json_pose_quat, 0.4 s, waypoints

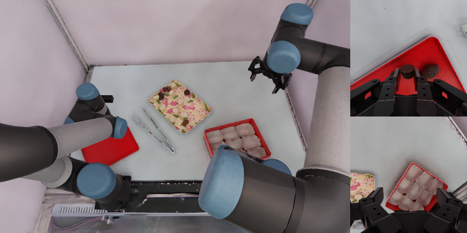R 326 -311 312, -3 1 -100, -69 -72 1, 85. L 307 360 47, 1 0 -100, -3 -100 0, 22. Camera -189 2 960, 51 3 -86, -1 -100 -4
{"right": {"position": [0.326, -0.311, 0.312], "rotation": [0.001, 0.927, -0.374, -0.014], "gripper": 0.085}, "left": {"position": [0.307, 0.360, 0.047], "rotation": [0.001, -1.000, 0.016, -0.003], "gripper": 0.022}}

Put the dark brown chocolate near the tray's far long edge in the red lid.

{"left": {"position": [0.304, 0.362, 0.034], "rotation": [0.001, -1.000, 0.015, 0.000], "gripper": 0.036}}
